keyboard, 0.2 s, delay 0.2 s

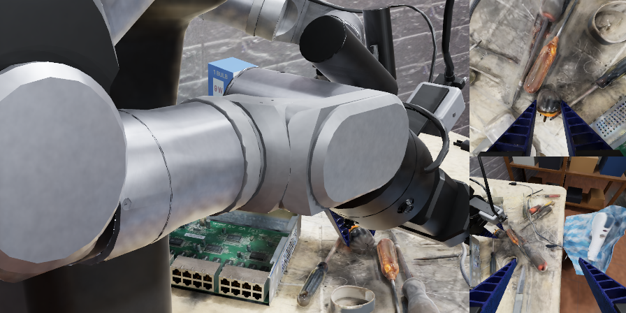R 211 367 613, 56 57 60, 75 -4 -66, 103. L 175 526 862, 17 97 -19, -90 7 -43, 39. Camera 544, 0 42 91, 100 0 0

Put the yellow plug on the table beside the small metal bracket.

L> r22 w1 x38
